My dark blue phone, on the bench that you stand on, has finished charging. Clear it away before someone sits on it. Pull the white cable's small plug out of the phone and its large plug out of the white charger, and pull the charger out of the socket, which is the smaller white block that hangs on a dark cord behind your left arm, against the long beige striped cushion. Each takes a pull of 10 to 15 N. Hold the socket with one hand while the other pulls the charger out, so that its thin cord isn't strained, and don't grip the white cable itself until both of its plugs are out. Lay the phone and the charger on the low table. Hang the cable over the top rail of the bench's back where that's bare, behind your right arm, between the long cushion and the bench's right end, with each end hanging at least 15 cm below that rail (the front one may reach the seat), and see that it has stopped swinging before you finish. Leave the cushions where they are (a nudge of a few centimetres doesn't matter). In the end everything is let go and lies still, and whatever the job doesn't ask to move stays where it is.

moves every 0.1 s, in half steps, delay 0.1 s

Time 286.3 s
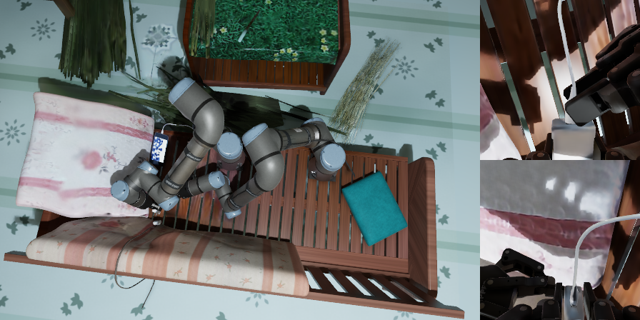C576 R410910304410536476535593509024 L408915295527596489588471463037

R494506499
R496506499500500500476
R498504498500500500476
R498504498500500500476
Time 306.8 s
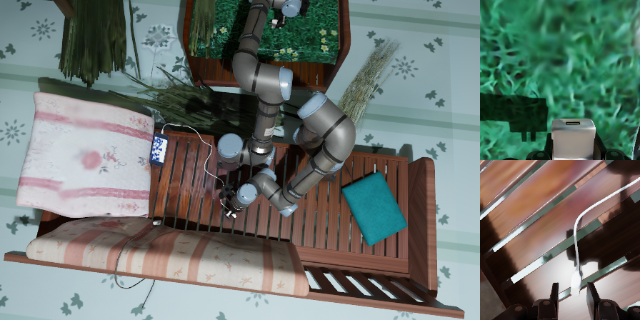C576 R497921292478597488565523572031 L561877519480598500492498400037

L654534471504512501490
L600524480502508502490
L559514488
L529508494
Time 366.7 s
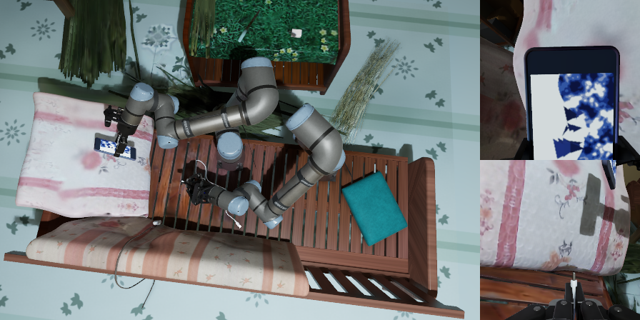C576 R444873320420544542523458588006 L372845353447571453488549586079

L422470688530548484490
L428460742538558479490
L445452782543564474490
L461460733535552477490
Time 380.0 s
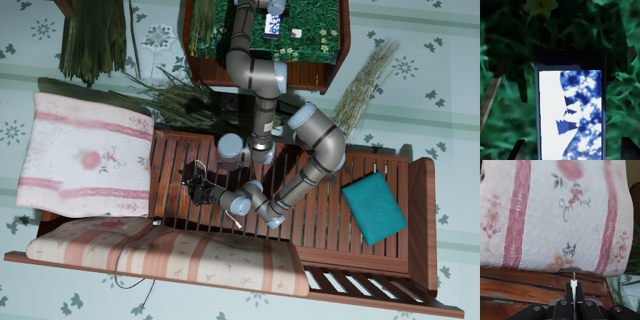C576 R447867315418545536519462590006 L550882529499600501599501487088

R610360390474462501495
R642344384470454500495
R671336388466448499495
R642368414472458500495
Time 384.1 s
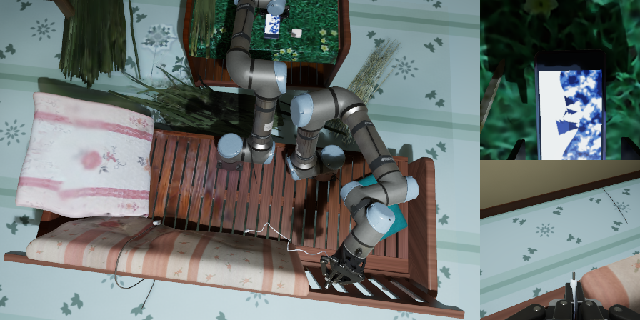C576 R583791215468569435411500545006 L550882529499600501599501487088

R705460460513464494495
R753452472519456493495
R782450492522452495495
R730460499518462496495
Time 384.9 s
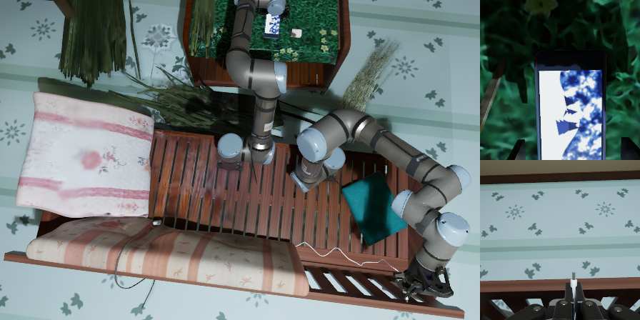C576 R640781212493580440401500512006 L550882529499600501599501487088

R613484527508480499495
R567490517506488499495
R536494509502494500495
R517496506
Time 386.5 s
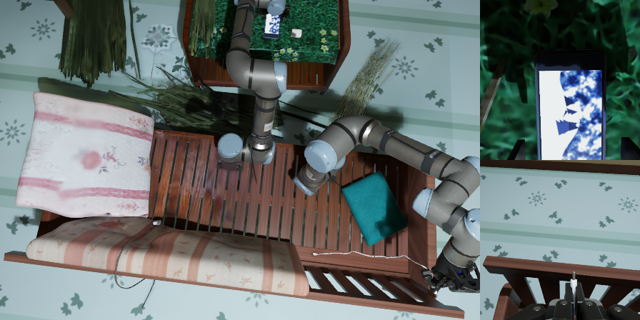C576 R654779215498582443400500503006 L550882529499600501599501487088

hold
hold
hold
hold
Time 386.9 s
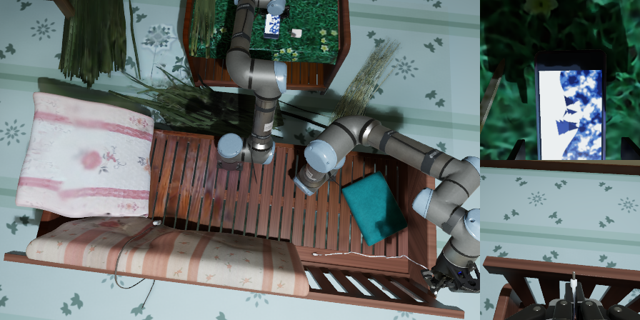C576 R654779215498582442400500504006 L550882529499600501599501487088

hold
hold
hold
hold
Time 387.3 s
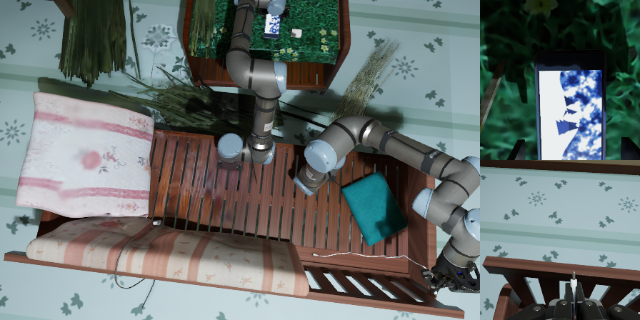C576 R654779215498582443400500504006 L550882529499600501599501487088

hold
hold
hold
hold
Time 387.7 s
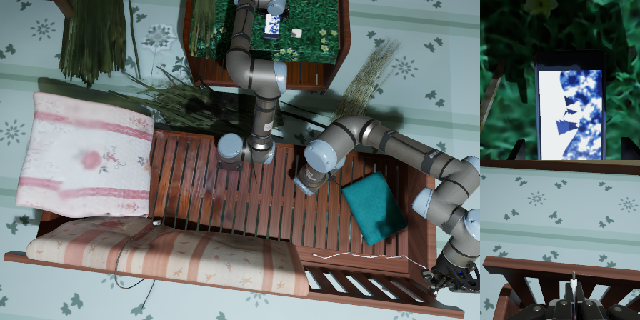C576 R654779215498582443400500504006 L550882529499600501599501487088

hold
hold
hold
hold
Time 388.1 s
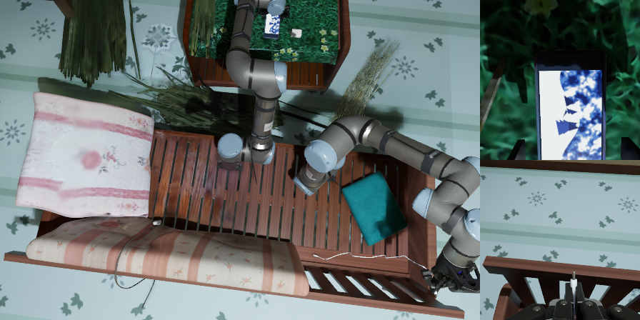C576 R654779215498582443400500504006 L550882529499600501599501487088

hold
hold
hold
hold
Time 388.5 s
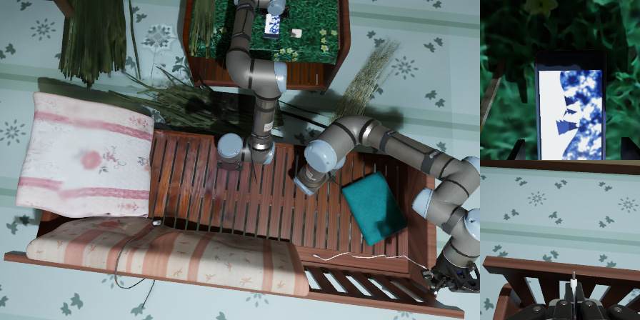C576 R654779215498582443400500504006 L550882529499600501599501487088

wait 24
R504506487
R512524454504502501495
R521556398508504503495
R524598333513506504495
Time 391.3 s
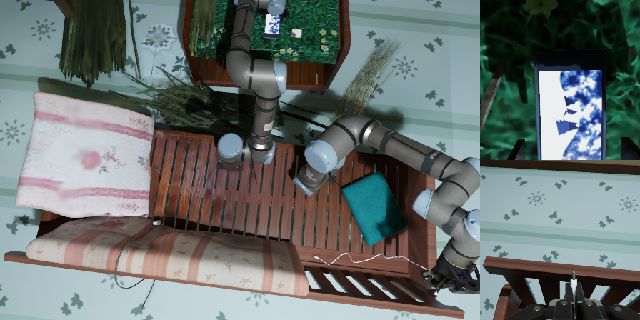C576 R655781212498582443400500504006 L550882529499600501599501487088

R515646270519506504495
R510628303514506502495
R489668265516506502495
R484632325512504500495
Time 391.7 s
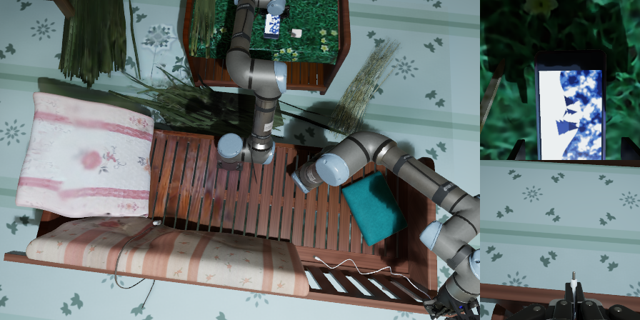C576 R657795189495586449400498506006 L550882529499600501599501487088

R459678286516506500495
R464642335512504498495
R434692297514506498495
R445652344512504498495
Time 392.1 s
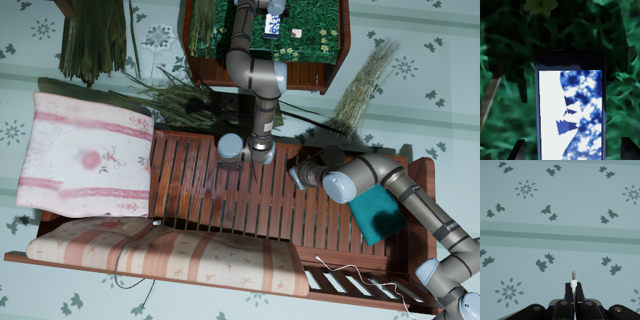C576 R653814166494589454400498508006 L550882529499600501599501487088

R412700314514506498495
R429656360510504499495
R400696342512504496495
R421652381508504497495
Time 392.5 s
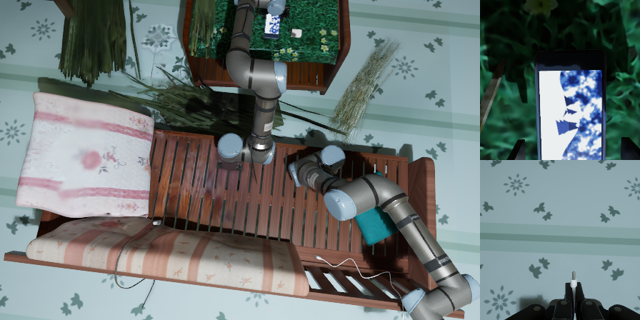C576 R645834146494591458401498510006 L550882529499600501599501487088

R402676374510504497495
R397676383510504497495
R406656402508504497495
R430616429506502497495
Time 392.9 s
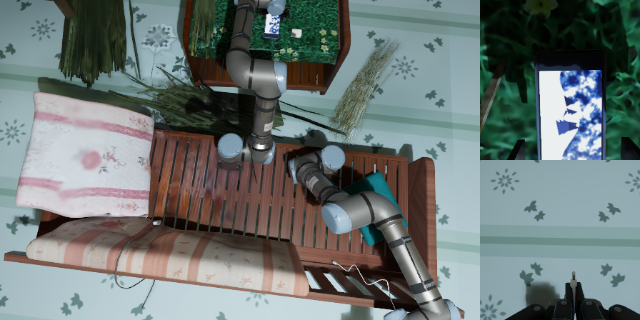C576 R634854132495592462401499512006 L550882529499600501599501487088

R454574458
R475542477
R486522488
R493512493
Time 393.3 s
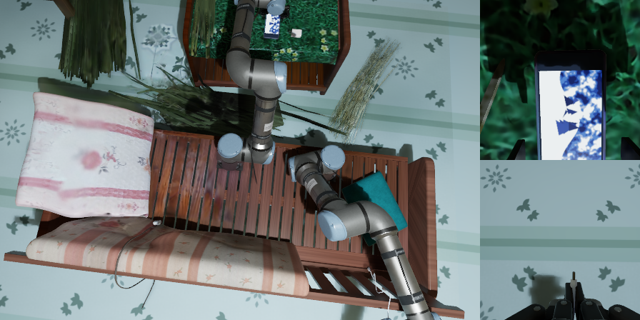C576 R628863127495593463401500512006 L550882529499600501599501487088

R496508497
R498506498
hold
hold
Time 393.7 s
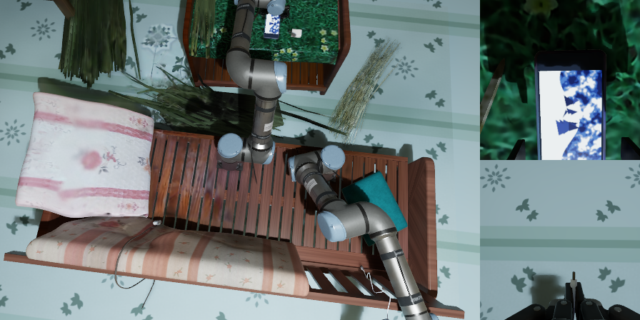C576 R628864126496593463401500512006 L550882529499600501599501487088

hold
hold
hold
hold
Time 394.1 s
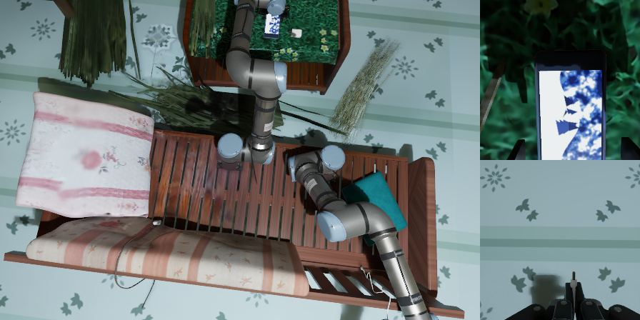C576 R628864126496593463401500512006 L550882529499600501599501487088

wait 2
R500496500
R500496500
R500496500
R505512522508500499495
R515550583530498496495
R525592672561496492495
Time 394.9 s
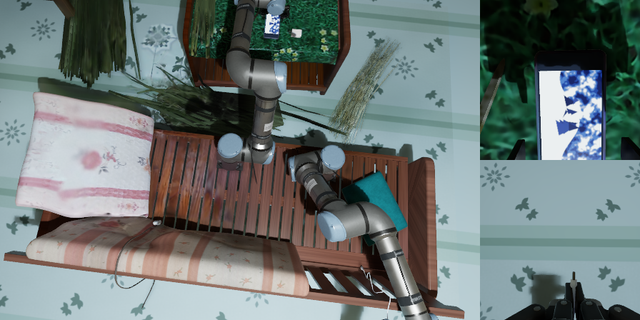C576 R628865128496594465401500512006 L550882529499600501599501487088

R534626768591496488495
R528606736579498489495
R528598783591500490495
R518564711566502493495
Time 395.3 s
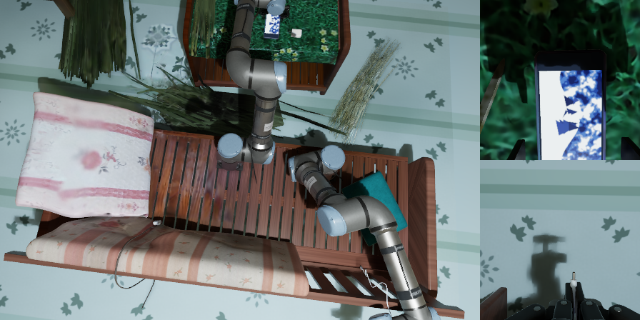C576 R632878155500600497401500510006 L550882529499600501599501487088

R518554726570504493495
R514538694560504494495
R510524646544504496495
R505514596530502498495
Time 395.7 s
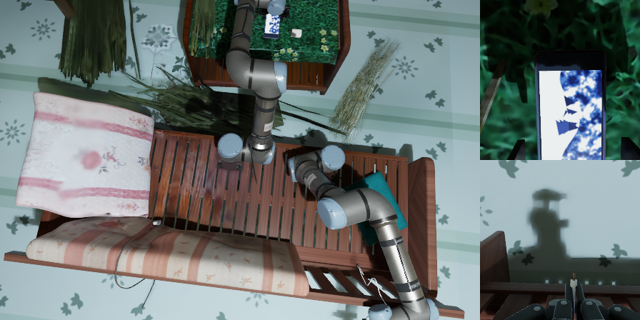C576 R634884180503597524401500512006 L550882529499600501599501487088

R503506554516502498495
R501504526508500499495
R502502512
R501502506
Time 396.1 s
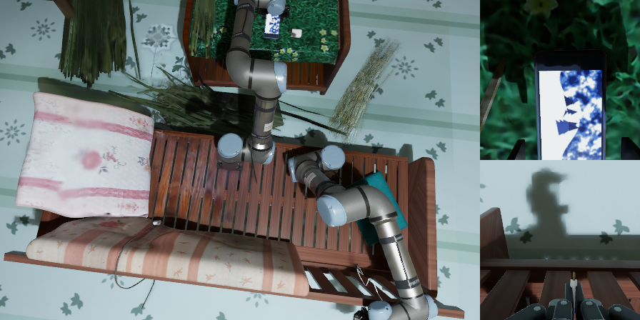C576 R634885186504595530401500512006 L550882529499600501599501487088

hold
hold
hold
hold
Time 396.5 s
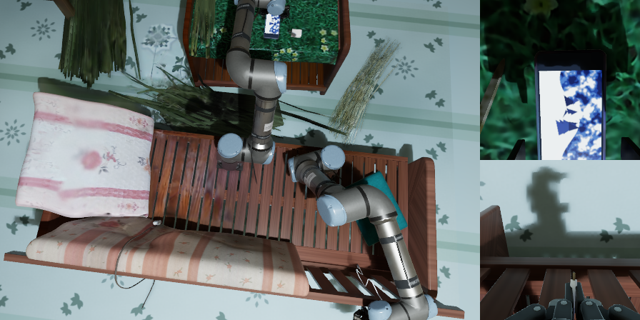C576 R634885187504595531401500512006 L550882529499600501599501487088

hold
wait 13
R500500500500500500519
R500500500500500500519
R500500500500500500519
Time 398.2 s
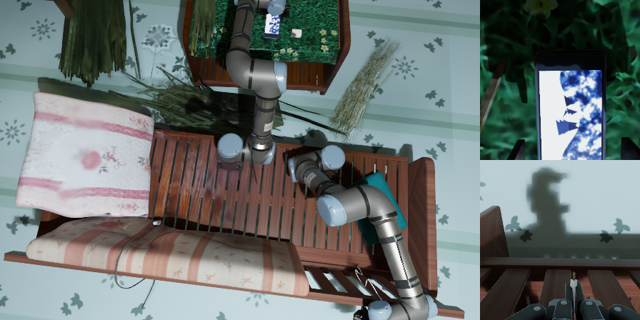C576 R634885187504595531401500512006 L550882529499600501599501487088

R500500500500500500519
R500500500500500500514
hold
hold
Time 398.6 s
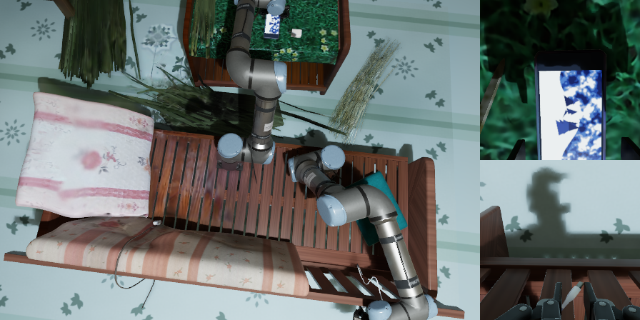C576 R634885187504595531401500512025 L550882529499600501599501487088

hold
hold
hold
hold
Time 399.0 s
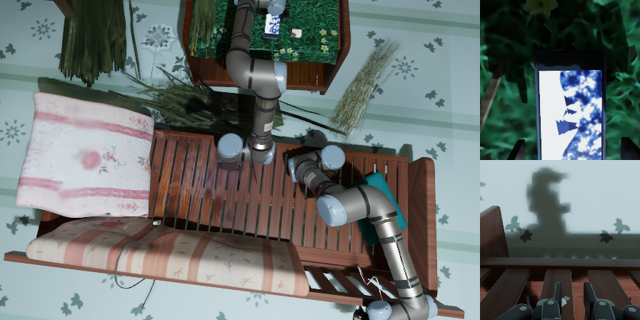C576 R634885187504595531401500512025 L550882529499600501599501487088

hold
R499492494500500500505
R498484486500500500505
R497476480500500500512
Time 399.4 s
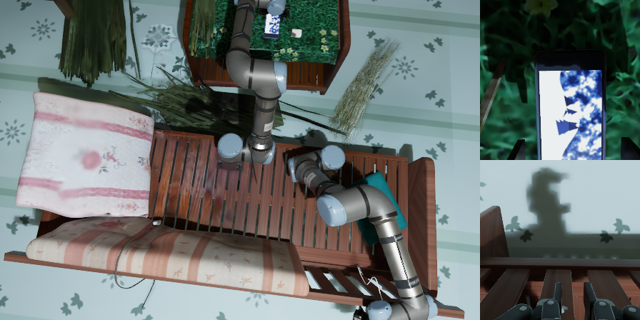C576 R634884186504595530401500512025 L550882529499600501599501487088

R497470474500500500512
R495470474500500500510
R495470474500500500511
R495470474500500500508
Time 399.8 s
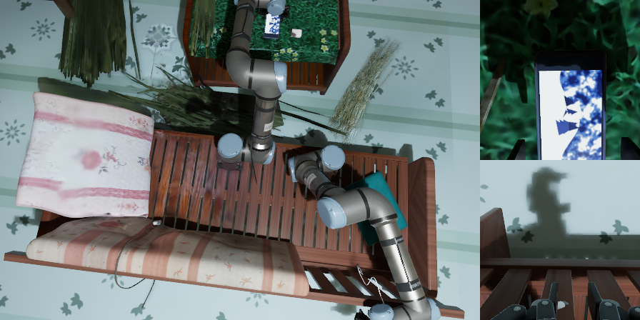C576 R634881183504595530401500512037 L550882529499600501599501487088

R495478480502500500505
R498486486502500500505
R499492492
R499498496
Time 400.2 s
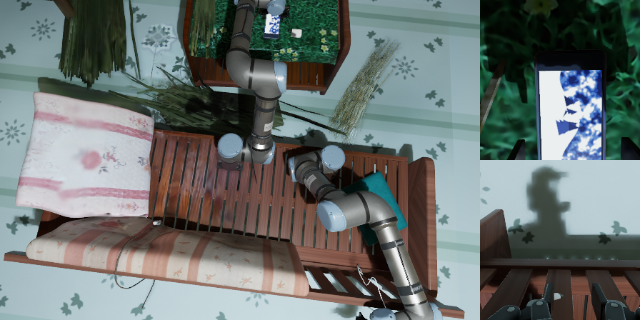C576 R633878181504595531401500512041 L550882529499600501599501487088

hold
hold
hold
hold
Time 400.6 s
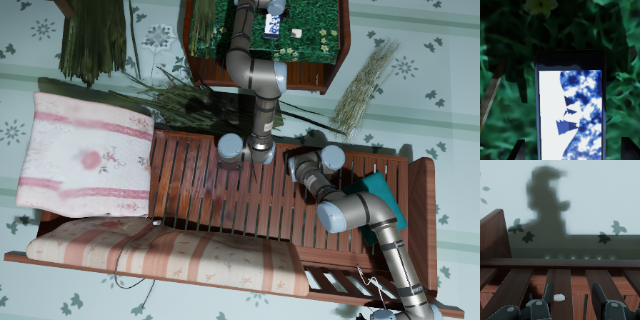C576 R633878181504595531401500512041 L550882529499600501599501487088

hold
R488424485482500502500
R462250469448498507500
R462252469448498507500
R467282478454498506500
R443182500437500509500
R452246506448502507500
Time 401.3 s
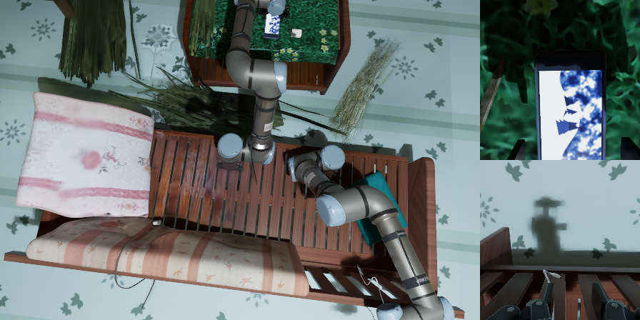C576 R629851177501599511401500511041 L550882529499600501599501487088

R461294509458502506500
R457286522456502504500
R468348518470502502500
R476388515478502503500
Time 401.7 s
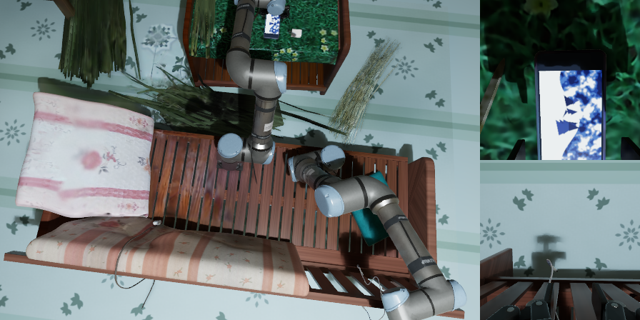C576 R624823178499600492401500512041 L550882529499600501599501487088

R485430512486500502500
R491462507492500501500
R497480504
R499488504
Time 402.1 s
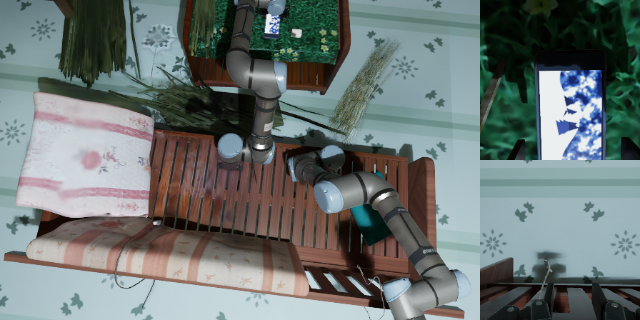C576 R622816179498599487401500512041 L550882529499600501599501487088

R500492502
hold
hold
hold
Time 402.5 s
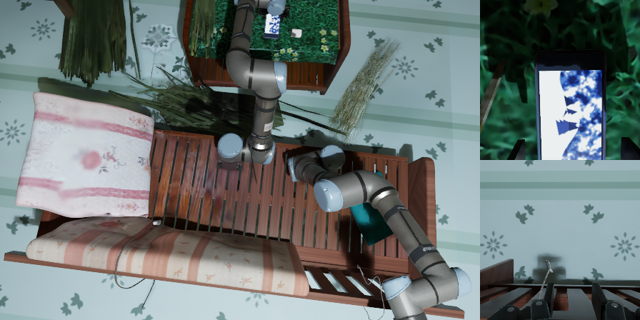C576 R622814179498599486401500512041 L550882529499600501599501487088

R500504500
R500504500
hold
hold
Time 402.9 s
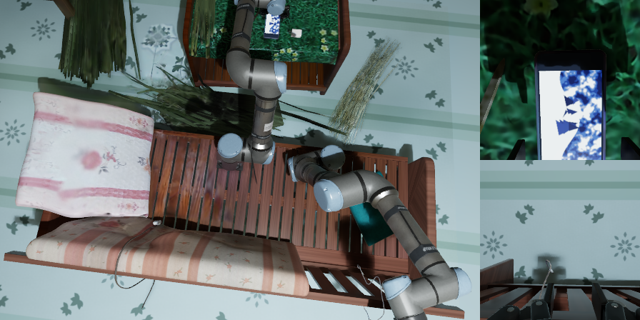C576 R622814179498599486401500512041 L550882529499600501599501487088

hold
hold
hold
hold
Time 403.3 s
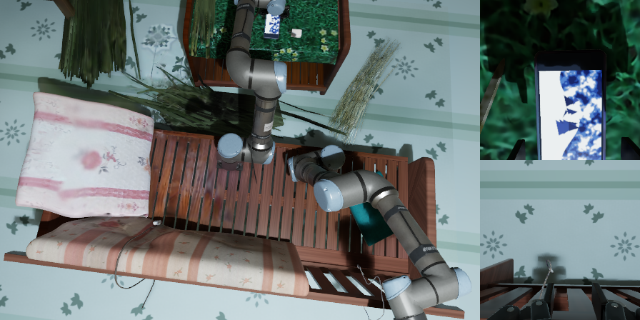C576 R622815179498599486401500512041 L550882529499600501599501487088

hold
hold
hold
hold
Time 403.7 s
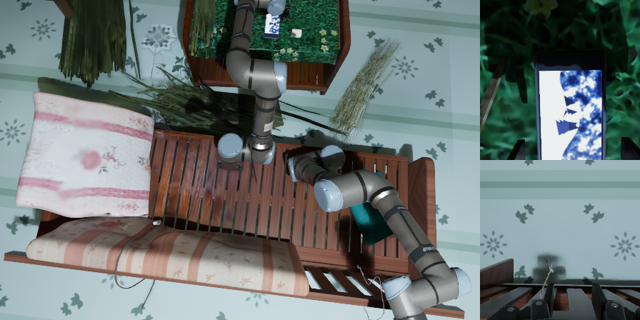C576 R622815180498599486401500512041 L550882529499600501599501487088

hold
hold
hold
hold
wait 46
done
